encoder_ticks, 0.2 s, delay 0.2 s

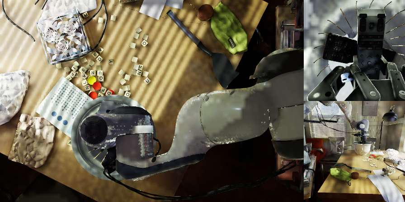R joints 16 39 -5 -96 10 133 62, 649 153 91, -6 8 -99, 83 56 -1, 43. Camera 533 94 1313, 0 -4 -100, -100 -1 0
2229,2490,1992,951,2162,3556,2749,43

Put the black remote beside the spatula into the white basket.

2226,2491,1996,952,2163,3556,2745,3
